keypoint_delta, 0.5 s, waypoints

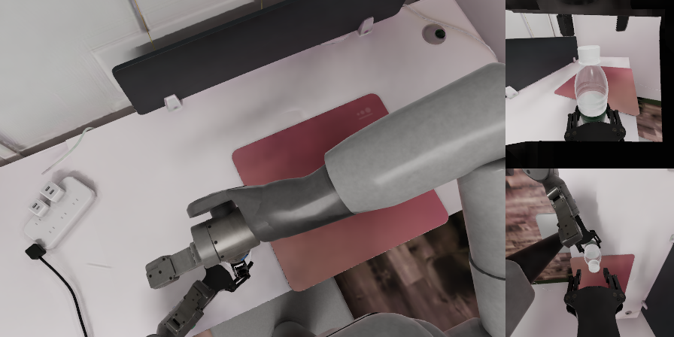R -35 789 71, 0 100 1, -40 -1 92, 55. L -34 943 78, 65 18 74, 75 0 -66, 60. Camera 1038, 0 96 29, 100 0 0

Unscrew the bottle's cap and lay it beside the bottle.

R500527507497499503505500496 L500500500469500526530500473
